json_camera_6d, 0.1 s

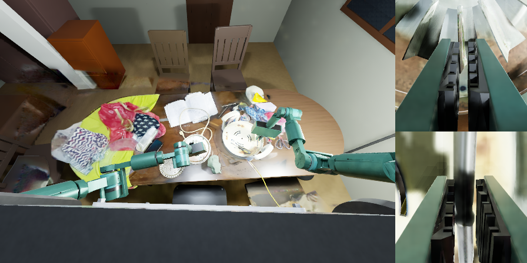R 426 47 945, 0 50 87, 97 21 -12, 10. L -6 137 829, 22 27 94, 94 -30 -14, 5. Base. Camera 916, -1 -49 -87
{"right": {"position": [0.426, 0.047, 0.945], "rotation": [0.245, -0.843, 0.480, 0.970, 0.211, -0.125], "gripper": 0.010}, "left": {"position": [-0.006, 0.137, 0.829], "rotation": [-0.246, -0.914, 0.322, 0.943, -0.302, -0.137], "gripper": 0.005}, "base": [0.000, 0.000, 0.000]}

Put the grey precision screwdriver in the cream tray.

{"right": {"position": [0.425, 0.051, 0.954], "rotation": [0.246, -0.843, 0.478, 0.969, 0.212, -0.124], "gripper": 0.000}, "left": {"position": [-0.007, 0.138, 0.836], "rotation": [-0.244, -0.915, 0.322, 0.944, -0.300, -0.136], "gripper": 0.000}, "base": [0.000, 0.000, 0.000]}
